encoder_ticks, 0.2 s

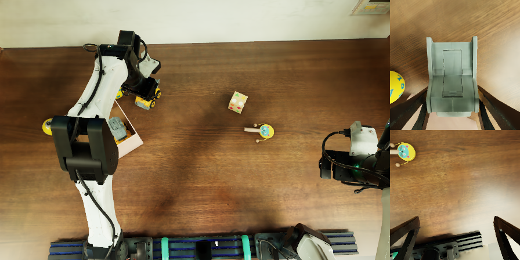R joints -29 62 62 -73 0 -20, 193 -353 196, 26 -14 -96, -15 -98 10, 95. L joints -7 131 116 -65 6 21, 486 181 83, 15 -11 -98, -45 -89 3, 56. Camera 71 25 792, 36 -1 -93, -3 -100 0
1718,2759,2755,1220,2043,1817,95,1967,3541,3373,1312,2111,2286,56

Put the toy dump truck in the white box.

1718,2759,2755,1220,2043,1817,95,1981,3522,3530,1165,2089,2196,15
